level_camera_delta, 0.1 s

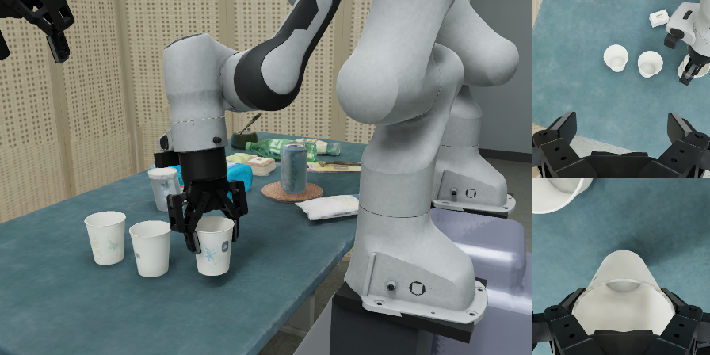R -86 350 755, 12 98 -17, 75 2 66, 66. L -309 44 672, 8 93 36, 97 2 -26, 85. Camera 428, 0 30 95, 100 0 0

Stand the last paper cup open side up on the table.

R494503494505505500499 L499503494496502498501
